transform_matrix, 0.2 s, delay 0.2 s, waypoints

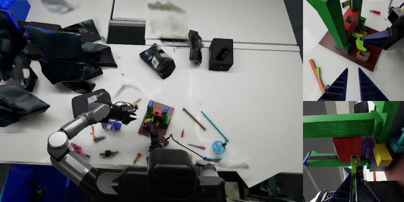R 399 43 97, 99 14 0, 0 2 -100, 8. L 411 143 144, 12 -67 -73, -98 -19 1, 24. Camera 55 48 1298, 38 0 -93, 4 -100 2
right matrix: 0.135 -0.004 0.991 0.399 -0.991 0.022 0.135 0.043 -0.022 -1.000 -0.001 0.097; gripper: 0.008
left matrix: 0.144 -0.982 0.122 0.411 -0.717 -0.188 -0.671 0.143 0.682 0.010 -0.731 0.144; gripper: 0.024

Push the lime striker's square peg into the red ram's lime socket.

right matrix: 0.134 -0.003 0.991 0.403 -0.991 0.023 0.134 0.041 -0.023 -1.000 0.001 0.097; gripper: 0.000
left matrix: 0.141 -0.982 0.126 0.411 -0.718 -0.189 -0.670 0.142 0.682 0.004 -0.732 0.144
